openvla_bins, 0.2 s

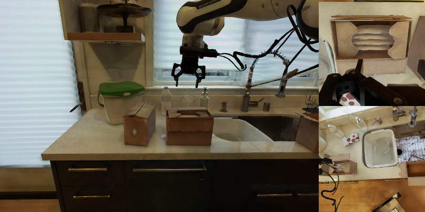R 125 -87 801, -8 95 31, -100 -7 -2, 88. Camera 434, 0 -95 -30

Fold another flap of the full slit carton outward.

129 129 128 128 129 126 255
